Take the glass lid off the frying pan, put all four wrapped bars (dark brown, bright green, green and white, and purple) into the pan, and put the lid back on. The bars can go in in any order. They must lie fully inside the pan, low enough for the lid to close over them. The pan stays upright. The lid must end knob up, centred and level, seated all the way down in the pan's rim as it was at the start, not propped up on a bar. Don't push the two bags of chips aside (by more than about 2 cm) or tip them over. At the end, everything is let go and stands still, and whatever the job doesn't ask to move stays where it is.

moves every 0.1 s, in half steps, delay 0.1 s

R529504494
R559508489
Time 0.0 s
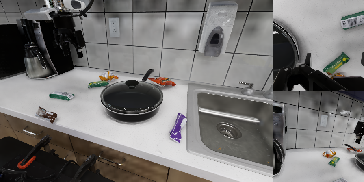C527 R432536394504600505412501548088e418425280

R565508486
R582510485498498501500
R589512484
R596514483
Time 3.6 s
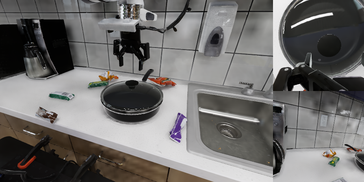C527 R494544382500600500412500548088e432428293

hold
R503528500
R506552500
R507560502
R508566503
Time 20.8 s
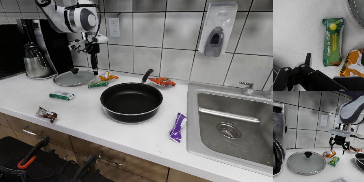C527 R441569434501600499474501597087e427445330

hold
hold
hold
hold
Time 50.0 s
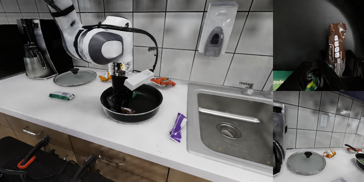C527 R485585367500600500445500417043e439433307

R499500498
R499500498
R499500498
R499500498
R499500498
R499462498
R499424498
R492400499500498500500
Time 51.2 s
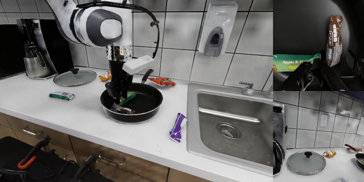C527 R483569370500600502446502416043e433429296

R410462515494486500500
R402476516494486500500
R404486517494486500500
R407490517495486497500
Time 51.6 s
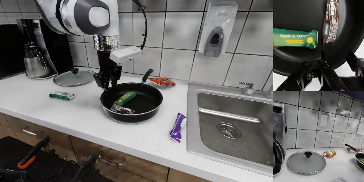C527 R469566376499600502451501413043e429427292

R408494516495486497500
R433494508495488497500
R436494508496488498500
R434496512496488498500
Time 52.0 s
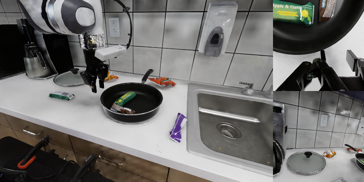C527 R458566380499600502455501411043e427427292

R422496517496488498500
R435498514496490498500
R432498516496490498500
R430500521496490498500
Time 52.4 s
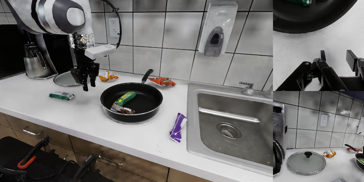C527 R447566383499600501460501408043e425427293

R420502527496488498500
R437502525496490498500
R435504529497490497500
R432506535497490497500
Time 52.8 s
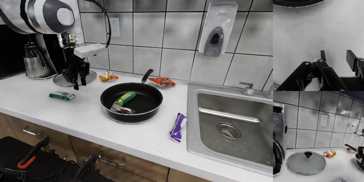C527 R436566385499600501465501407043e423427294

R423508540497488497500
R439506534497490497500
R438508538497488497500
R436508539497488497500
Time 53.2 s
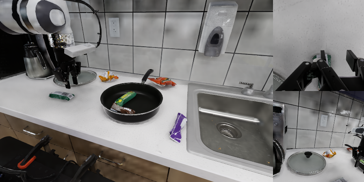C527 R425567389499600501469501405043e421428297

R430508542497488497500
R441508535497490497500
R447506533497490497500
R457506529496492495500
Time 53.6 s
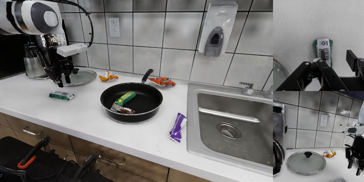C527 R414567393498600501473501404043e420429301

R463506527496492495500
R468504525496494495500
R473504521496494495500
R480504517496494495500
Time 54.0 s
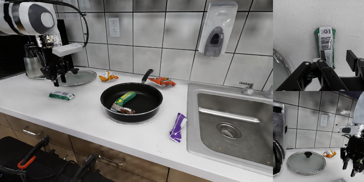C527 R408568397497600502475501403043e419430304

R483502514496494495500
R485502513496494495500
R485502513495494494500
R485502513495496494500
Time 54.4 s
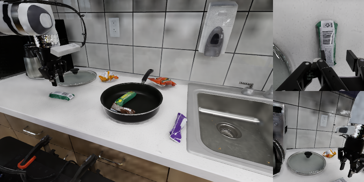C527 R404568398497600502477501403043e419430305

R491502511495496494500
R495500507495496494500
R501500504495496494500
R503500503495496494500
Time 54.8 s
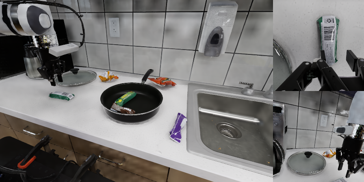C527 R402569399497600502477501403043e418431307

R504500502495496494500
R504500502495496494500
R503500503
hold
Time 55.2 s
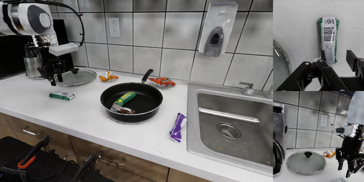C527 R403568399499600500479500402043e418431307

hold
hold
hold
hold
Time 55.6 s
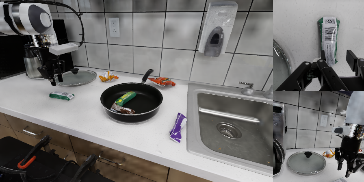C527 R402569400500600499479499402043e418431308

hold
hold
hold
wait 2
R501512502500500500533
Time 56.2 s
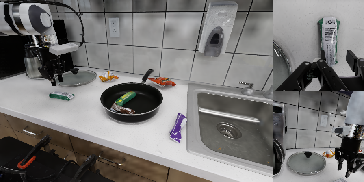C527 R403569400500600499479499402043e418432308

R500526503500500500533
R500544506501500502531
R499560508503498500522
R499566511504500502513
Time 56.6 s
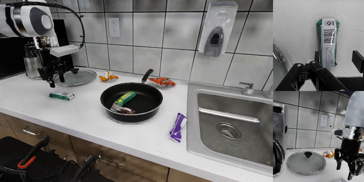C527 R403572399500600498480498402070e419433311

R496564511504500502505
R496554511
R496536511
R496528511
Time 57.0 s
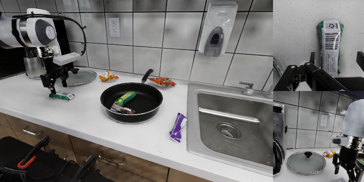C527 R403580399500600498480498402075e419435316

R496522511
R496522511
R496524511
R496524511
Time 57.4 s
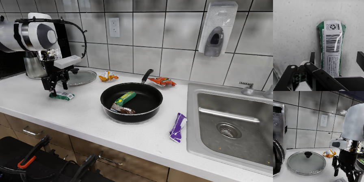C527 R403583399500600498480498402075e419437318

R496524511
R498520513
R498514513
R498510513
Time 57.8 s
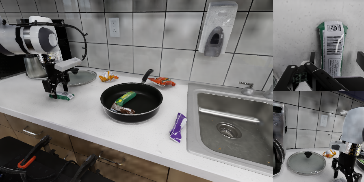C527 R403586399500600498480498402075e419438320

R496506511
R496504511
R496504511
R496504511
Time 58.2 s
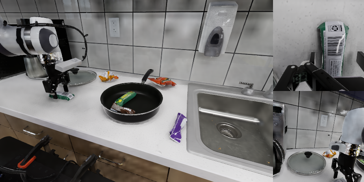C527 R403586399500600498480498402075e419438321

R498504507
R498504504
hold
hold
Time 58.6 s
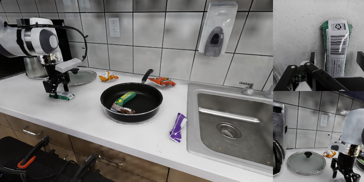C527 R403587401500600500480500402075e419438321

hold
hold
hold
R500498497500500500460
R500498497500500500460
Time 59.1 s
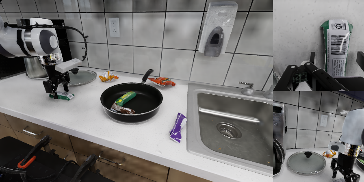C527 R403587401500600500480500402073e419439321

R500498497500500500460
R500498497500500500460
R500498497500500500460
R500498497500500500460
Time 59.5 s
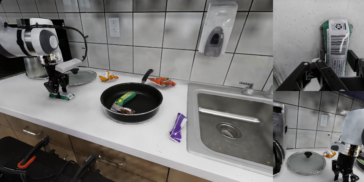C527 R403587401500600500480500402040e419439321

R500498497500500500460
R500498497500500500460
R500498497500500500460
hold
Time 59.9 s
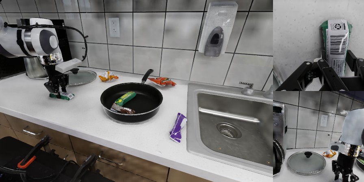C527 R403587401500600500480500402040e419438320

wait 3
R502464499
R502430499
R518404493499516498490
R531390484497532500490
R553400475497542503490
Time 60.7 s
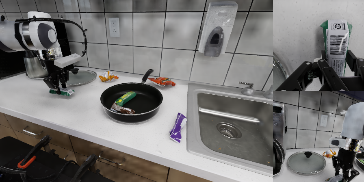C527 R405578402501600502474502403040e419435315

R570420468497546503490
R565446468495540504490
R569464467495540504490
R572474467495544504490
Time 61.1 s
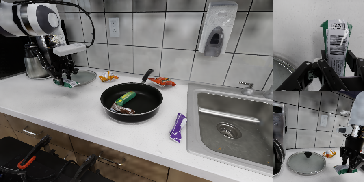C527 R415567400502600502455503411040e421431306

R562480470497538505490
R567482471497540505490
R573484471497542505490
R564486473497538505490
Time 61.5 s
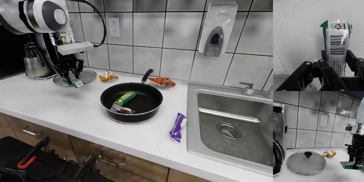C527 R425566397502600502440503420040e422429302

R569488472497540505490
R573490471497542505490
R563492475497538505490
R567494474497540505490
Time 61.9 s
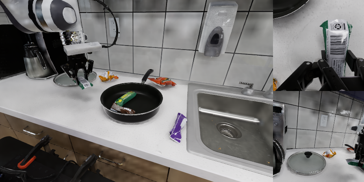C527 R437565395503600501425503434040e424429300

R571494475498542507490
R561494476498536507490
R567492476498540507490
R573492477498542507490
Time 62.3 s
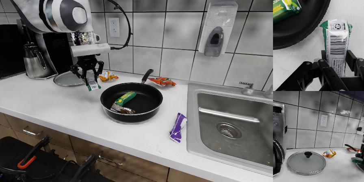C527 R449565392502600501414503449040e426429300

R561492479498538507490
R567494479498540507490
R571494481500542506490
R563494485498538504490
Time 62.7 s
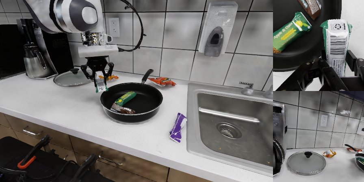C527 R460565388502600501406502467040e428429299

R570494487500540506490
R577494489500542506490
R569494494500536506490
R574496494498538507490
